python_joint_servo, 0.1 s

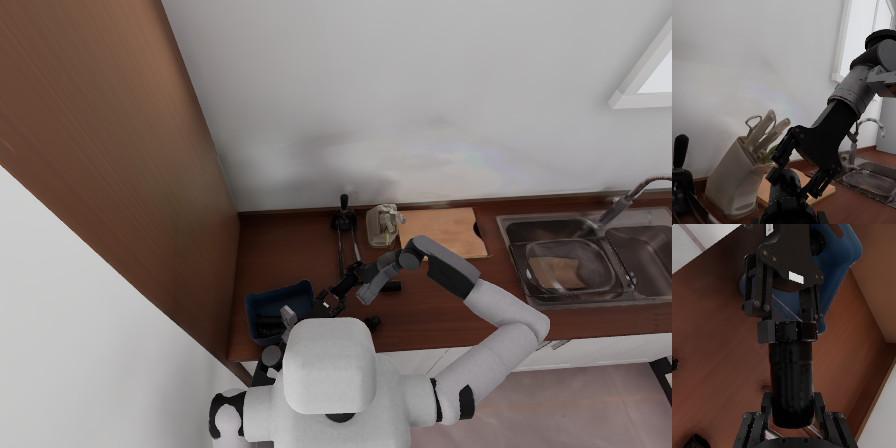R joints 73 61 -75 -110 8 -6 59, 401 -73 222, 16 60 -79, 59 58 56, 41. L joints 30 6 15 -118 -11 -2 -33, 352 -16 209, 68 -72 11, -73 -66 19, 56. Camera -112 15 1281, 57 -4 -82, -7 -100 0
right.servo_j([1.268, 1.057, -1.315, -1.924, 0.140, -0.110, 1.024])
right.gripper.move(0.041)
left.servo_j([0.521, 0.110, 0.257, -2.064, -0.195, -0.043, -0.574])
left.gripper.move(0.056)

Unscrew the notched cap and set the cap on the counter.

right.servo_j([1.267, 1.056, -1.314, -1.924, 0.140, -0.108, 1.021])
right.gripper.move(0.000)
left.servo_j([0.536, 0.089, 0.239, -2.090, -0.572, 0.224, -0.551])
left.gripper.move(0.014)
